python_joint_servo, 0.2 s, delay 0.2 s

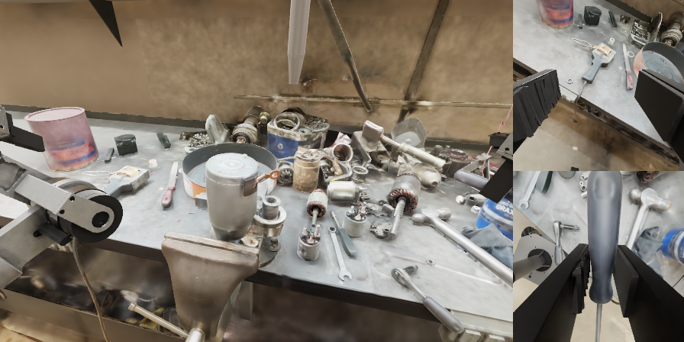R joints 83 27 -34 -78 118 106 11, 552 -419 209, 13 7 -99, 48 -88 0, 22. L joints -35 94 -106 -111 63 148 24, 596 418 265, 78 1 -62, 20 -95 24, 72. Base. Camera 207 4 441, 87 -2 -49, -2 -100 1
right.servo_j([1.447, 0.477, -0.594, -1.361, 2.067, 1.845, 0.196])
right.gripper.move(0.022)
left.servo_j([-0.610, 1.643, -1.842, -1.940, 1.103, 2.588, 0.424])
left.gripper.move(0.072)
base.move(0.000, 0.000, 0.000)

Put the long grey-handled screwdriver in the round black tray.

right.gripper.move(0.000)
base.move(0.013, 0.015, -0.014)
